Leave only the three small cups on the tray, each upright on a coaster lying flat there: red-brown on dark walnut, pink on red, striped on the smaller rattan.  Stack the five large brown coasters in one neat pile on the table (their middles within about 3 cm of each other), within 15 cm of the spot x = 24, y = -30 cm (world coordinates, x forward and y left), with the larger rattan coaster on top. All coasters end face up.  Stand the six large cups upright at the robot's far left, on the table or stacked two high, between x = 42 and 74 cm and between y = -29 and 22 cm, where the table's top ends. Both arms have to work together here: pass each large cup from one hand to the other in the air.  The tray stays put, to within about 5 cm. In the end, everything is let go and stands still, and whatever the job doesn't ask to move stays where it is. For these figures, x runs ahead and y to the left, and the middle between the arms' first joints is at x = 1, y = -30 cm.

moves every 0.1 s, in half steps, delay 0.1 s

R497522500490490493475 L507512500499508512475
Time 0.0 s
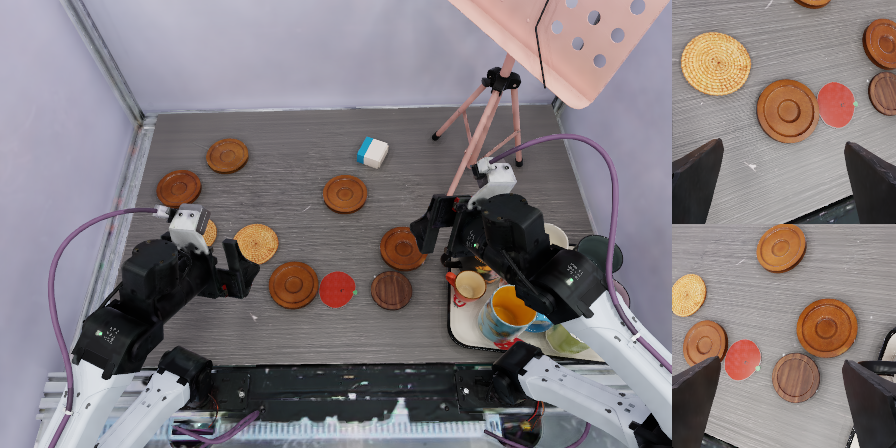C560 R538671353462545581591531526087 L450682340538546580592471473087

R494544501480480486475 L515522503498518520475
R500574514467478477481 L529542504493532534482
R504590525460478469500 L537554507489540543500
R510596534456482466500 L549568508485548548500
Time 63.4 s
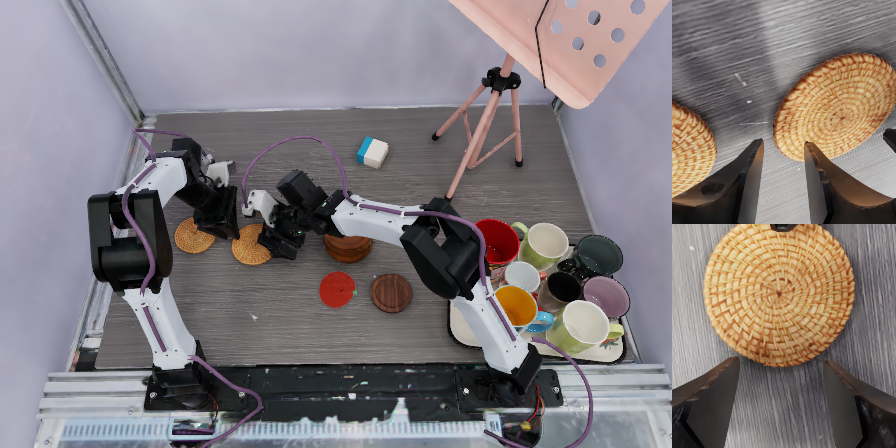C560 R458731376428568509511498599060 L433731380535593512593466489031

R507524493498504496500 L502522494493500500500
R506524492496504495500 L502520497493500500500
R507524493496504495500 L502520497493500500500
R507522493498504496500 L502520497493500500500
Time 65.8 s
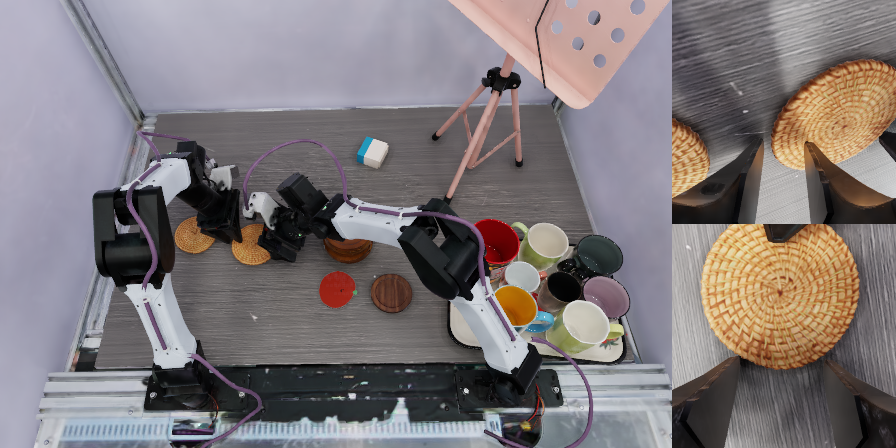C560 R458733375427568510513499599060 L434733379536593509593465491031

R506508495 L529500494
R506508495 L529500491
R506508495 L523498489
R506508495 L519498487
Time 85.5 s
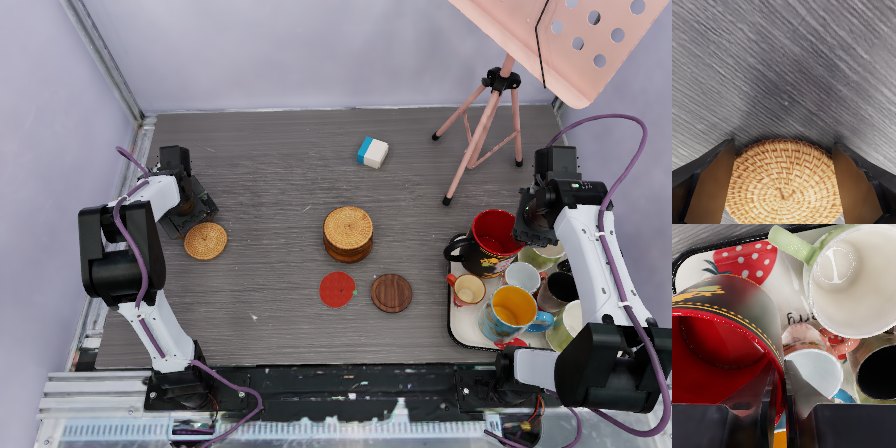C560 R585700359513592537595499469006 L409734387473590533577499564070

R499412492 L568514426493492493500
R498412506503502500495 L568514426493492493500
R500414517507502500495 L569514421493492493500
R501438523510502500495 L567514420491492491500
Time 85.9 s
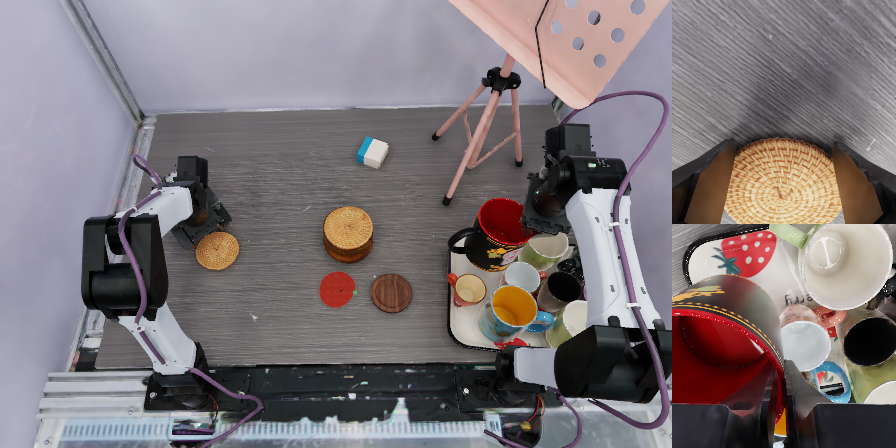C560 R585687358513593536595498469006 L418734381473590534576499564070

R501460530513502499495 L565514419490492493500
R500480524510502500495 L563514419490490493500
R500486520510502500495 L563514419492490494500
R500486520510502500495 L560514420492490494500
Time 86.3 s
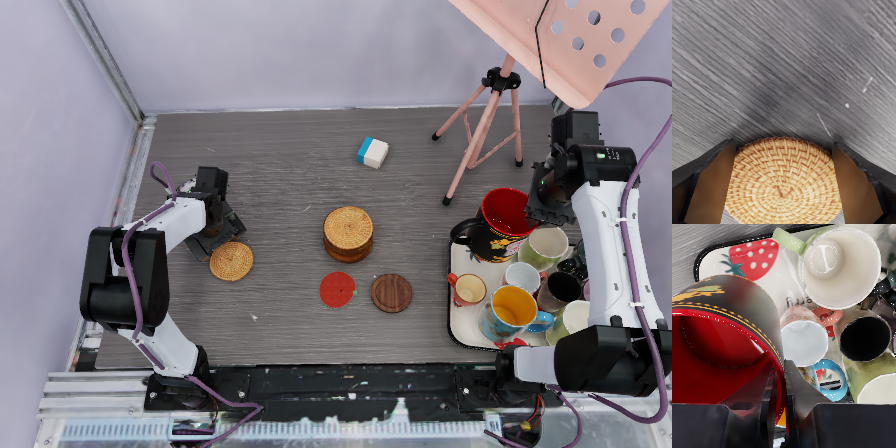C560 R585683359513592537595499469006 L426734374474591533576499564070

R499486519510502500495 L557514420492490494500
R499484519510502500495 L553514422492490494500
R500484520510502500495 L550514423492490494500
R499484519510502500495 L547514423491492496500
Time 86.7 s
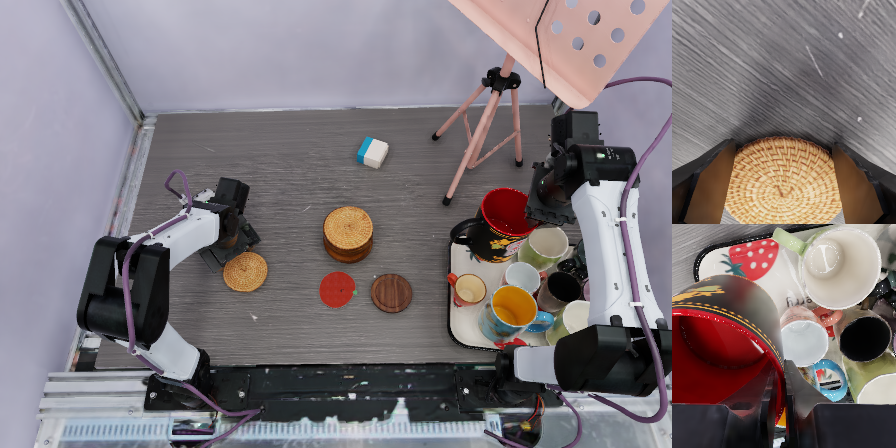C560 R585683359513592537595499469006 L436734367474591533576498565070

R500486517508502499495 L546514425491492496500
R500488517507502500495 L542514427491492496500
R502492511 L540514427491490496500
R503498507 L537514428492490497500
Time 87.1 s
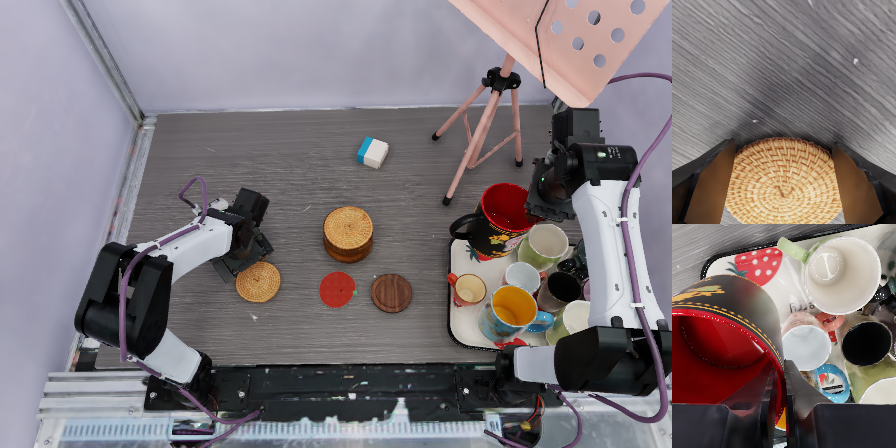C560 R585681361513590540595500469006 L442734361475591533577498564070

L537514428492490497500
L536514430492490497500
L533514430492490497500
L532514432491490496500
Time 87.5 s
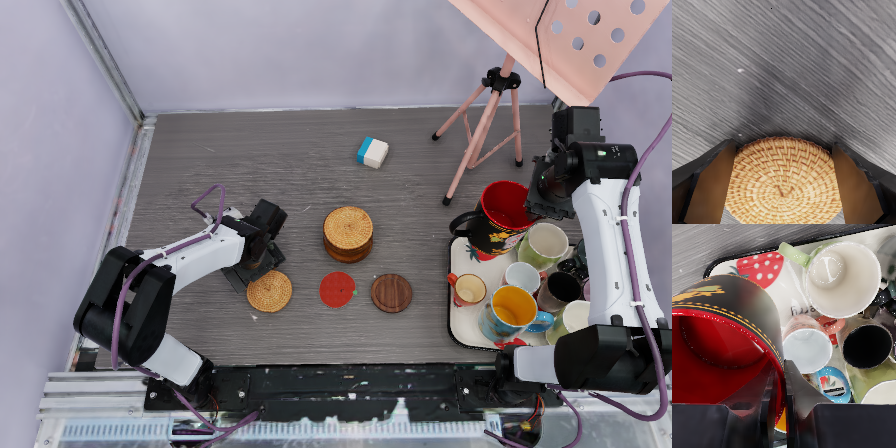C560 R585681362513590541595500468006 L449734356475591533577498564070

L532514432490490497500
L532514432490490497500
L532514432490490497500
L529512435490490497500
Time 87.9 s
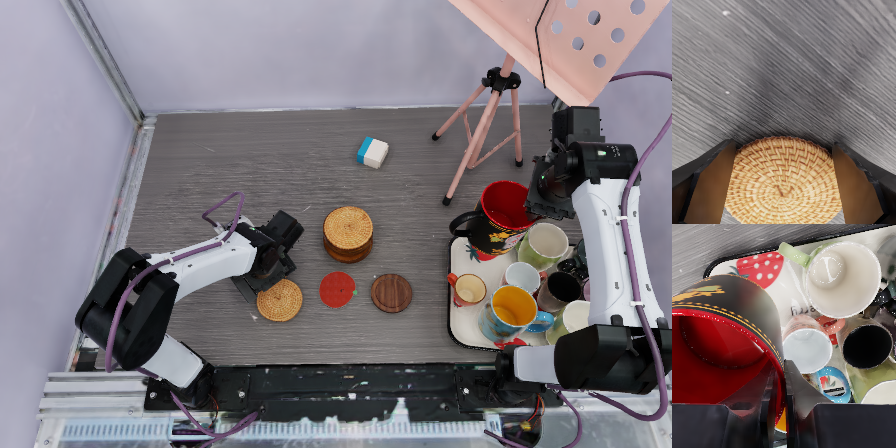C560 R585681362513590541595500468006 L455734351475591533577498564070

L528512437491490499500
L529512439491492499500
L530512440491492499500
L528512444491490499500
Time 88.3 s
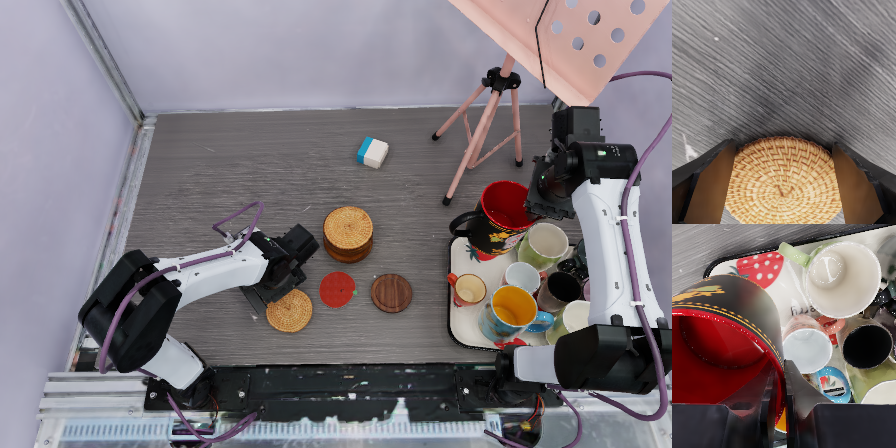C560 R585681362513590541595500468006 L461734345475591533577498564070

L528512447491490499500
L530512445490490497500
L531512446490490497500
L534512446490490497500
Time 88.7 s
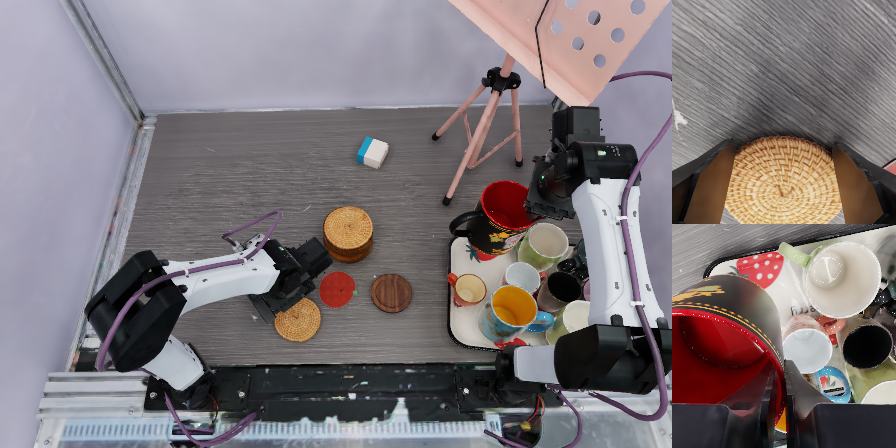C560 R585681362513590541595500468006 L465734340474591533577498564070

L534512446490492497500
L533512450491494499500
L531512453491498499500
L518510468491500499500
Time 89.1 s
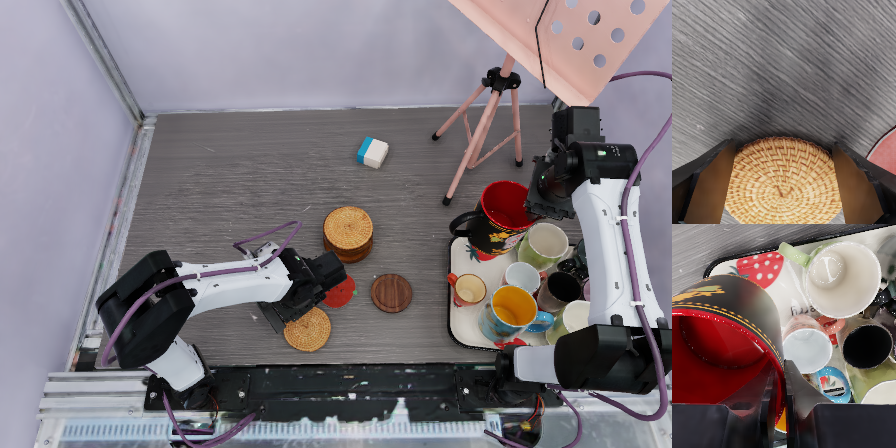C560 R585681362513590541595500468006 L471734335474591533578499563070

L506510482492500497500
L494508491491498499500
L489506495491498499500
L490492497492498497500
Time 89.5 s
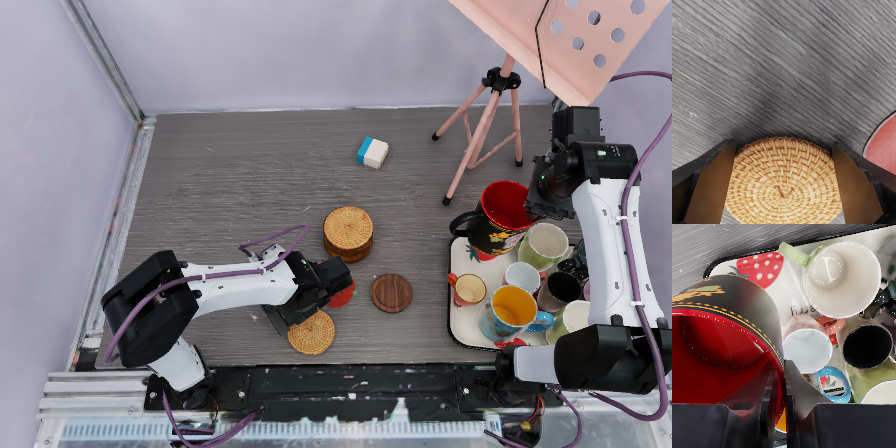C560 R585681362513590541595500468006 L472734334475591533578499562070

L487478498494496498500
L488454496494496498500
L493434495
L494424491
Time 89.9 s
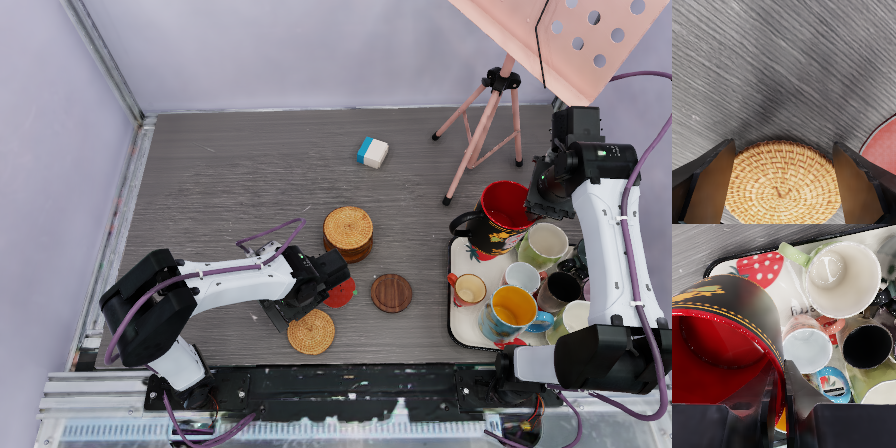C560 R585681362513590541595500468006 L472732336475592532577499564070

L489430487
L482456480493500503500
L481476479492500504500
L482488480493500503500
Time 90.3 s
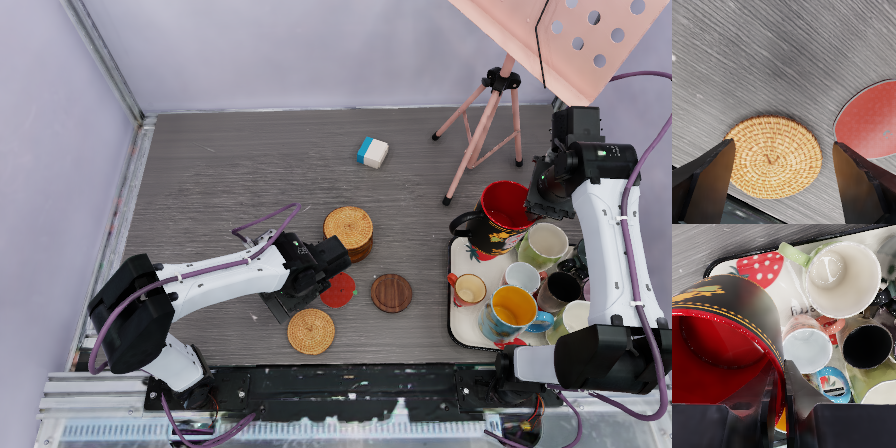C560 R585681362513590541595500468006 L473723337477592533577497564070

L487490483
L490490486
L492490487
L494492488
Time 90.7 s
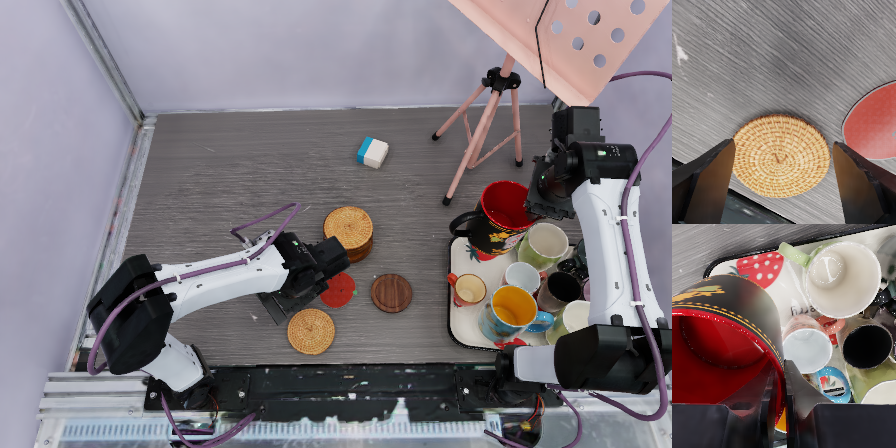C560 R585681362513590541595500468006 L472723336476592531577499564070

L494496491
L496500495
L497504498
L498504499
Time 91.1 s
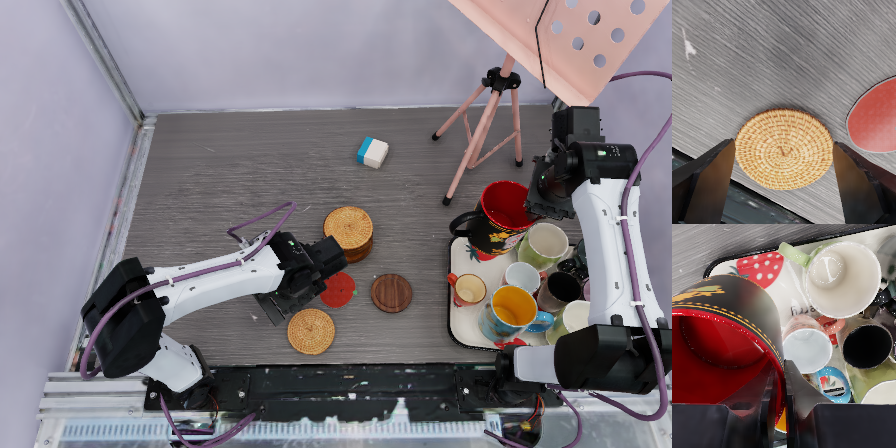C560 R585681362513590541595500468006 L472722335477592530577499564070

hold
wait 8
L499494504508516506472
L501484508517532510472
L509470511529552511479
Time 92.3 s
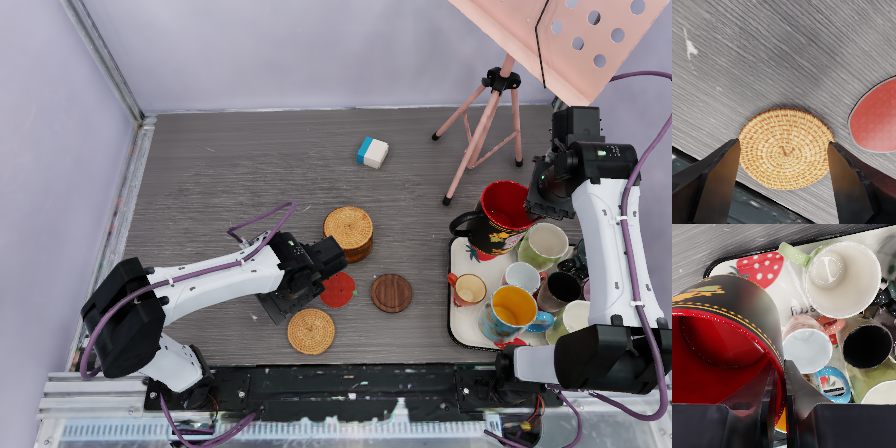C560 R585681362513590541595500468006 L471722334476592531578500562053

L520454514539566508500
L534442517546576504500
R499500502501502498495 L545436520552580500500
R483504500 L561432521555582495500
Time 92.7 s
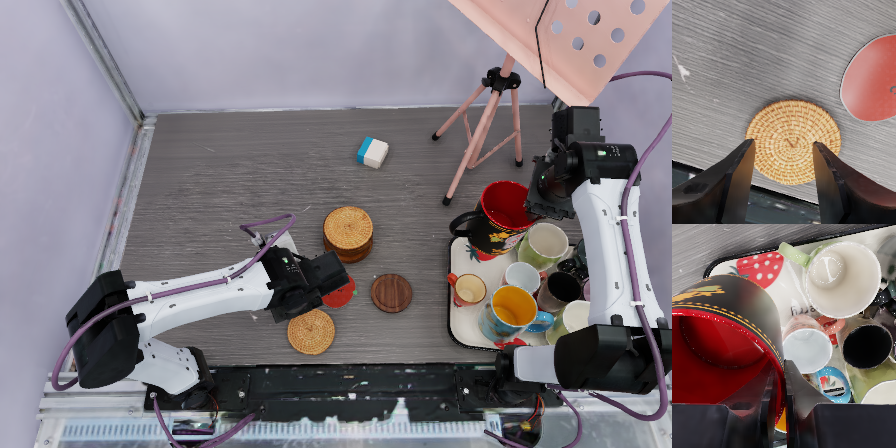C560 R585681362513590541595500468006 L474717333487587549594494534043

R468508497503502500495 L574428523557582489500
R441518493504500501495 L590416525560582481500
R424526485505498503495 L600406522562582475500
R409528477507496505495 L598402514563582474500
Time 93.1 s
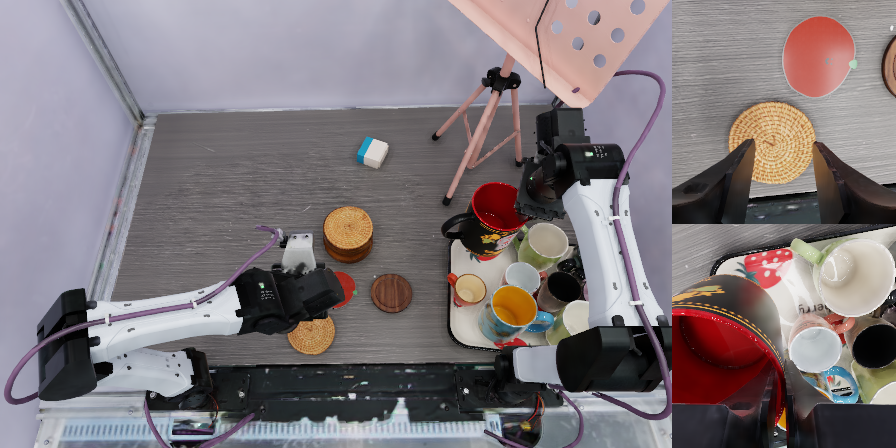C560 R579683362513590541596499471006 L482709334516574565599486491043

R401526476509494504495 L593400507563584477500
R399524477511492505495 L586402497562584478500
R397528478511492505495 L584404489560588479500
R399530480509492504495 L580408481557588479500
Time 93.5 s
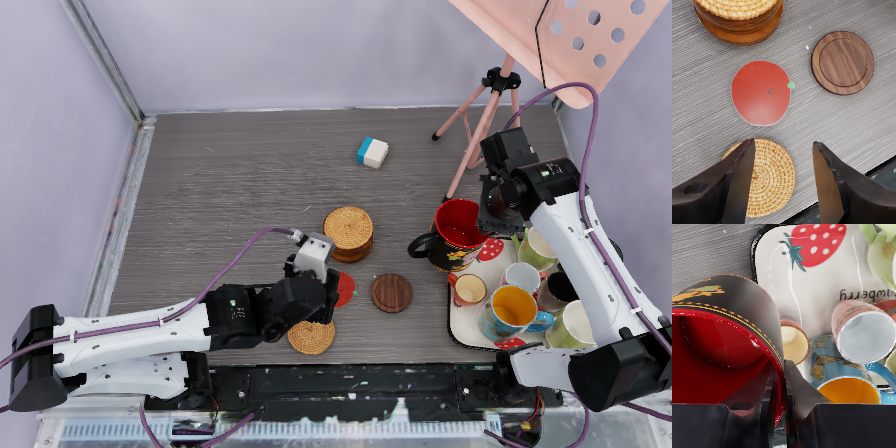C560 R563688357508591541598500482006 L491700334548554569586486451043

R397530478509492504495 L576410476554588480500
R406528480508490503495 L564420482547574479500
R416530484504490501495 L554430487541562480500
R440532487501492498495 L536448498527540483500
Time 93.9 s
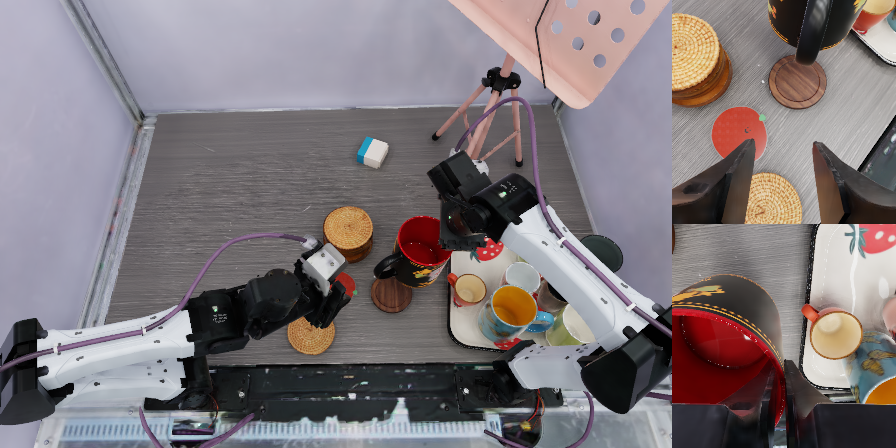C560 R546692352501590543600502494006 L497693332574539555561496421043

R457530489499492494495 L521462505515520486500
R480520493 L515466506508510486500
R493512500 L516468502505506486500
R502508504504504498495 L517468500505506486500
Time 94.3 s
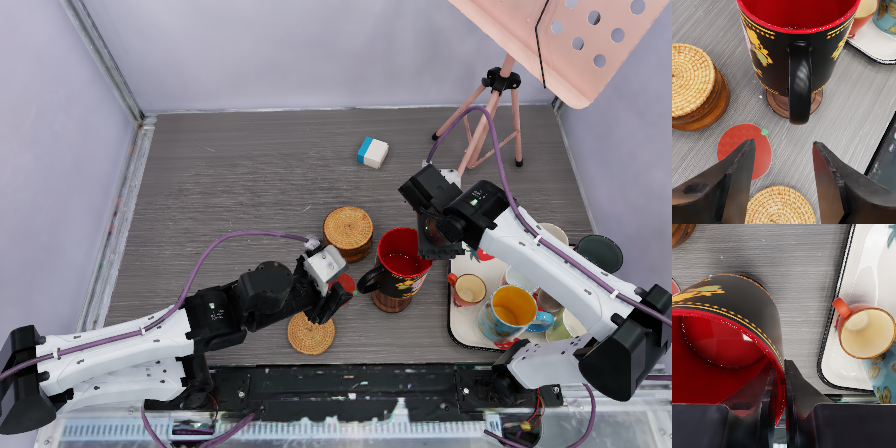C560 R539695349499591541600501501006 L498692333579536550554500416043

R504506505504506498495 L517468500505504486500
R504506505503506500495 L517468500506504485500
R505508503 L516468502506504485500
R505506503 L514470500505504486500
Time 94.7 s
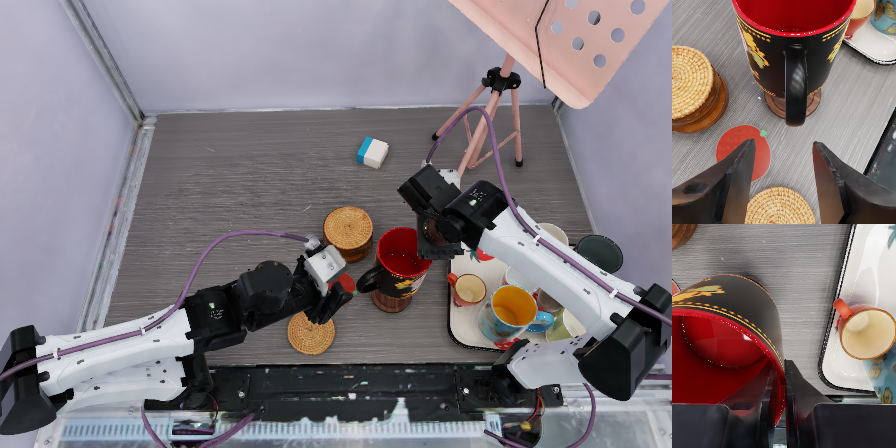C560 R538695350499591542600501500006 L499691333580535550553500415043

R503504502 L510478500504502491500
L506486502502502494500
L502494501
hold
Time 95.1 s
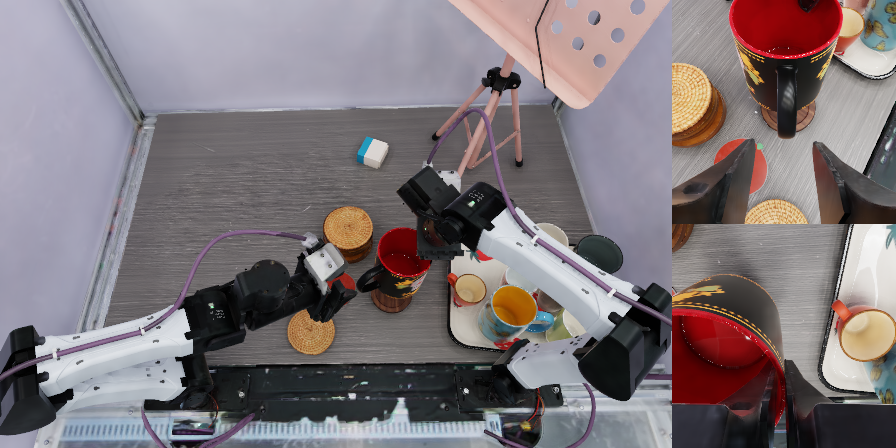C560 R539696350500591542600500499006 L500688333582530549552499414043

hold
hold
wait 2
L517492507504500491500
L536482516510500480500
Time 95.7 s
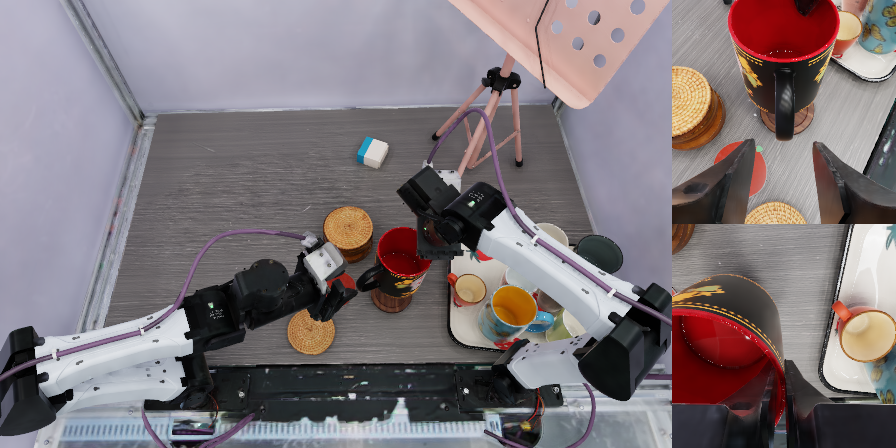C560 R539696350500590543600500498006 L501687333582529549551499414043

L550502526511500478500
L558528532510500483500
L554558531505500493500
L549568528501500498500
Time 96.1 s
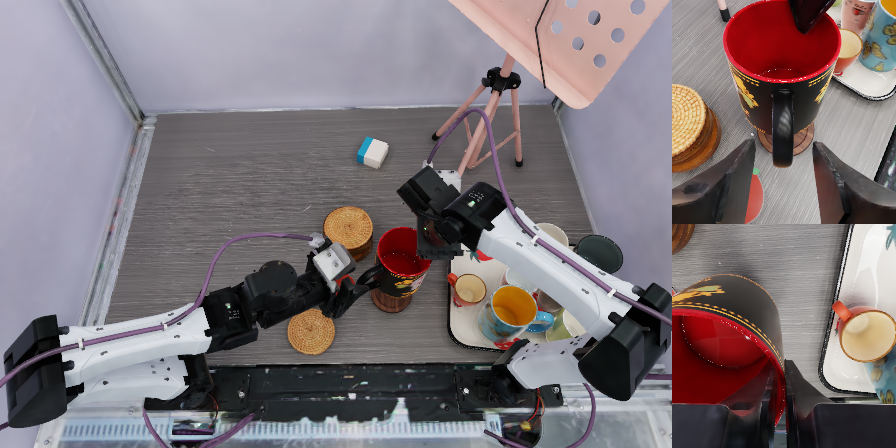C560 R539696350500590543600500498006 L506691336584523550551498414043

L540556523499502502500
L532544520497500505500
L526528516497500505500
L524518515497500505500
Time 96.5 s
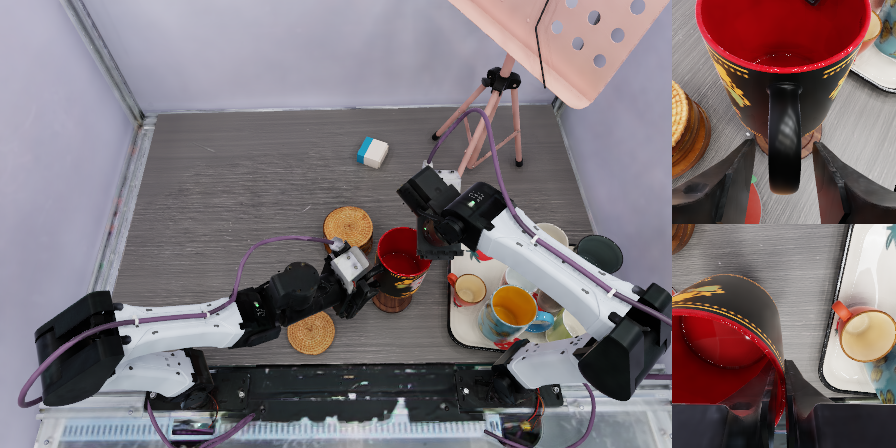C560 R539696350500590543600500498006 L511703339582528549551499414043

L522504511
L519488511
L519478508503500495500
L519474508505500493500
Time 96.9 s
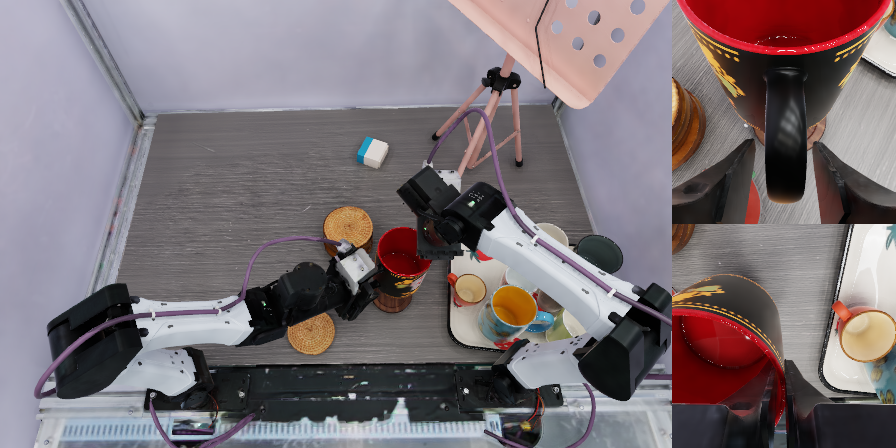C560 R539696350500590543600500498006 L511708340581533548551499414043

L519474508505500493500
L517476507502500494500
L515480506
L509490504
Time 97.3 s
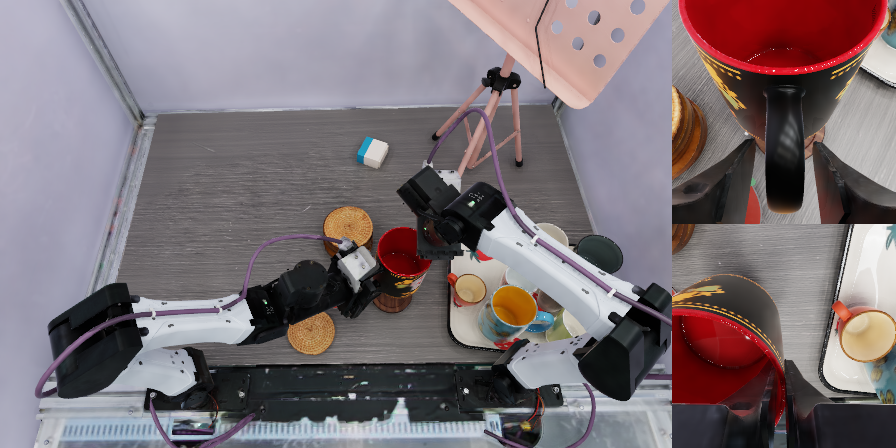C560 R539696350500590543600500498006 L513705341582530549551499414043

hold
L498504499
hold
L498502499500500500460
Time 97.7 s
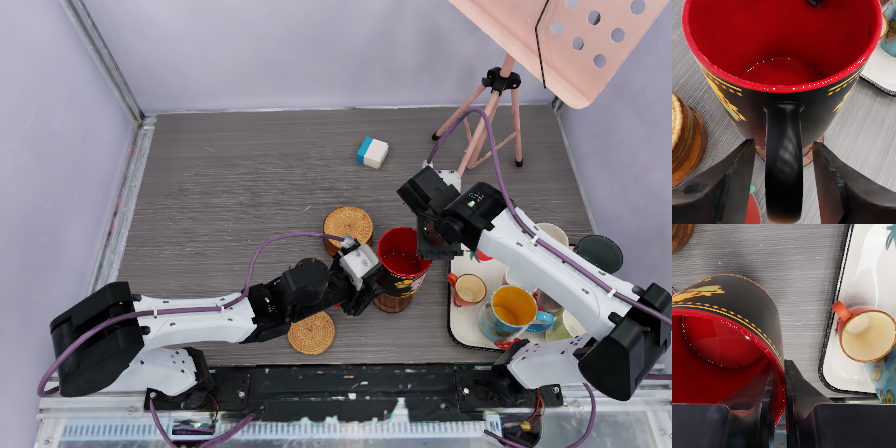C560 R539696350500590543600500498006 L514704341582530549551499414043

L498502499500500500460
L498502499500500500472
L498502499500500500488
L498502499500498500488
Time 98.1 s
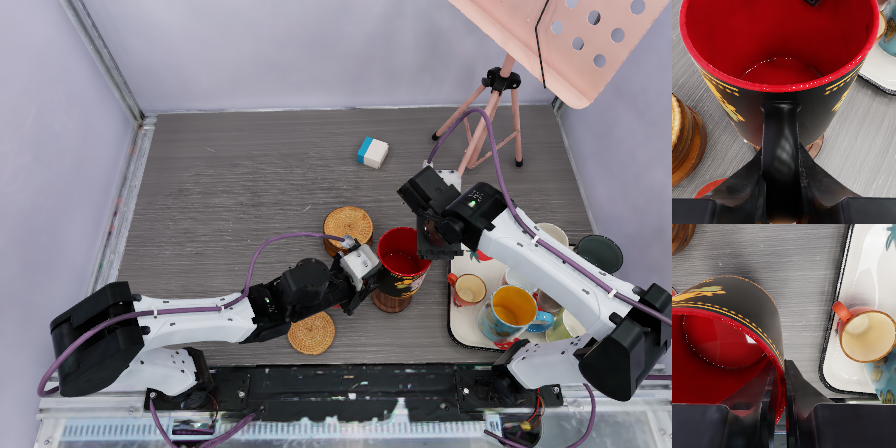C560 R539696350500590543600500499006 L514704341582530548551499414014

L498500499500498500488
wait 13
R501500498500500500529
R501500498500500500529
R501502498500500500525
R500506500 L509480501503502492490
R500510500 L519462504506504485490
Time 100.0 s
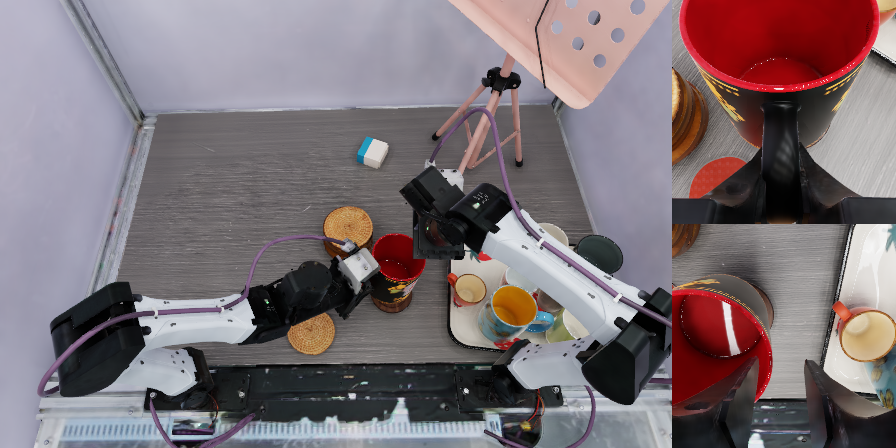C560 R539695350499590544600502499034 L511710340579537549553500415014

R500510500 L523456506507504483490
R500510500 L523456506507504483490
R500510500 L521460505507504483490
R500508500 L519464504505504486490
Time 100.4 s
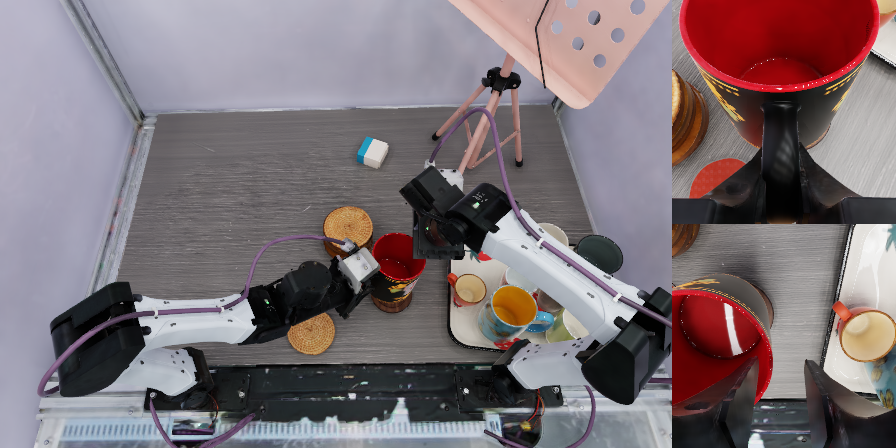C560 R539695350499590544600502499034 L511709341579536549553500415014

R502486501 L515472503504504491490
R503464500 L509482501502502494490
R514440498500508497500 L506488502
R526424491501514496500 L503490502
